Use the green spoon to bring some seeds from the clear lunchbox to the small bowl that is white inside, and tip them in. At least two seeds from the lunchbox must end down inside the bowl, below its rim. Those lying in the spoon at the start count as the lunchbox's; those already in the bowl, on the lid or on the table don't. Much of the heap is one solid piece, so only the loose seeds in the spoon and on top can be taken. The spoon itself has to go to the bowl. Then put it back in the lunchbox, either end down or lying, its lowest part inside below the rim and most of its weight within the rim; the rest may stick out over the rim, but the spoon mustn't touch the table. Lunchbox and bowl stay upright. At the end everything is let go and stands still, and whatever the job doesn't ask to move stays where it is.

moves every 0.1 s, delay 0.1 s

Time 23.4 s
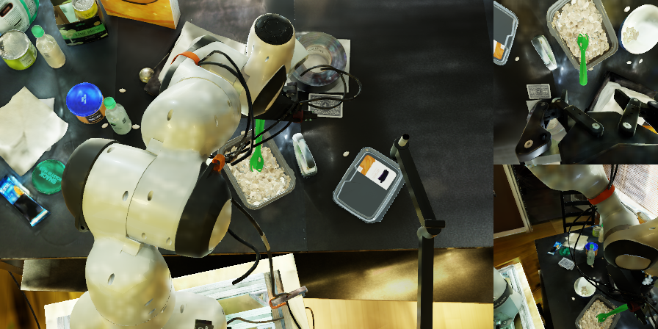C572 R507820393497600500400497508088e467686307

done
